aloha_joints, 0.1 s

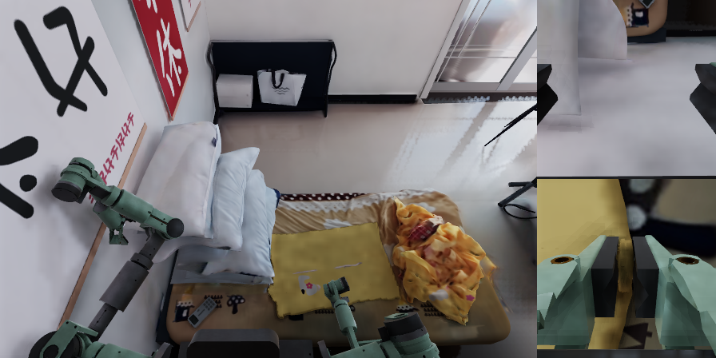R joints 108 -95 -79 -53 -22 69 93, 365 -454 27, 6 -39 -92, -99 -17 0, 8. L joints -7 97 44 101 108 -142 0, 402 418 739, 0 0 -100, -100 1 0, 75. Camera -109 -61 1609, 65 0 -76, 0 -100 0
[-0.114, 1.690, 0.759, 1.756, 1.890, -2.485, -0.002, 1.00, 1.886, -1.664, -1.376, -0.933, -0.390, 1.204, 1.620, 0.11]

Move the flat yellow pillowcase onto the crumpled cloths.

[-0.114, 1.690, 0.759, 1.756, 1.890, -2.485, -0.002, 1.00, 1.908, -1.670, -1.381, -0.924, -0.397, 1.241, 1.611, 0.00]
